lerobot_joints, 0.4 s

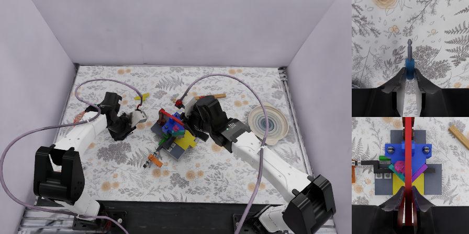R joints 37 92 73 -23 -12 -11, 334 -18 185, 46 60 -65, 80 -60 1, 10. L joints -8 102 70 -49 12 50, 329 253 63, 14 -23 -96, -85 -53 0, 12. Camera -5 10 909, 46 2 -89, 2 -100 0
{"right_j1.pos": 36.6, "right_j2.pos": 92.2, "right_j3.pos": 73.5, "right_j4.pos": -23.2, "right_j5.pos": -12.0, "right_j6.pos": -10.9, "right_grip.pos": 11, "left_j1.pos": -7.7, "left_j2.pos": 101.9, "left_j3.pos": 70.3, "left_j4.pos": -48.8, "left_j5.pos": 12.3, "left_j6.pos": 49.8, "left_grip.pos": 13}

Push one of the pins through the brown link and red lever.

{"right_j1.pos": 36.6, "right_j2.pos": 92.2, "right_j3.pos": 73.5, "right_j4.pos": -23.2, "right_j5.pos": -12.0, "right_j6.pos": -10.9, "right_grip.pos": 0, "left_j1.pos": -17.6, "left_j2.pos": 105.9, "left_j3.pos": 87.6, "left_j4.pos": -59.3, "left_j5.pos": 7.1, "left_j6.pos": 28.4, "left_grip.pos": 0}
